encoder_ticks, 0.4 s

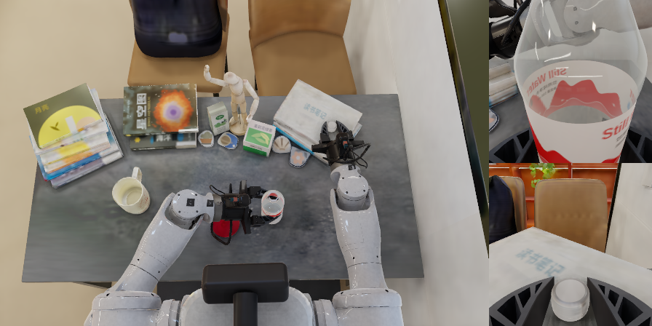R joints 89 73 -94 -84 15 10 2, 561 -256 94, 95 8 -30, 8 -100 0, 31. L joints 88 -68 -60 -91 -4 1 -56, 314 -78 96, 8 -95 -31, -100 -8 0, 54. Camera 13 -9 1305, 34 1 -94, -1 -100 -2
3060,2879,981,1093,2217,2160,2071,31,3054,1271,1363,1015,2000,2060,1408,54

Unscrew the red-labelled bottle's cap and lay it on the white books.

3072,2883,976,1114,2216,2149,2074,0,3053,1271,1363,1022,1999,2054,1407,14
